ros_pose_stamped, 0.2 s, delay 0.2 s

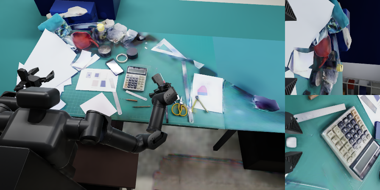R 460 -495 37, 40 41 -82, 73 -69 0, 38. L 481 223 200, 95 -17 -28, -16 -99 3, 108. Camera -351 -492 1257, 54 5 -84, 9 -100 0
right_pose: {position: {x: 0.4604, y: -0.4952, z: 0.0368}, orientation: {x: -0.876, y: -0.378, z: -0.276, w: 0.116}}
right_gripper: {position: 0.0375}
left_pose: {position: {x: 0.4813, y: 0.2232, z: 0.1995}, orientation: {x: 0.797, y: -0.059, z: 0.598, w: 0.060}}
left_gripper: {position: 0.1078}

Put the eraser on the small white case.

right_pose: {position: {x: 0.4606, y: -0.4949, z: 0.0303}, orientation: {x: -0.876, y: -0.378, z: -0.277, w: 0.116}}
right_gripper: {position: 0.0365}
